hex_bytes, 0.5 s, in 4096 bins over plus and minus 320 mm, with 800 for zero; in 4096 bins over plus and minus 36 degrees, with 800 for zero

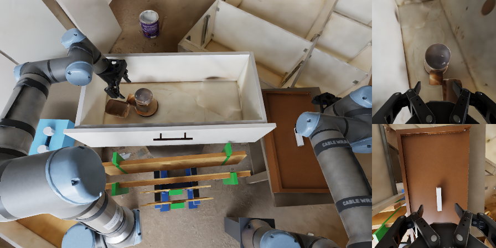R 555 791 282, 0 100 0, 100 0 -3, 88. L -262 785 478, 35 94 -7, -23 1 -97, 87. Camera 1476, 2 93 37, 100 -2 0

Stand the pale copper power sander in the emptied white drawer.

80080080080080080000988D82565B800800800011
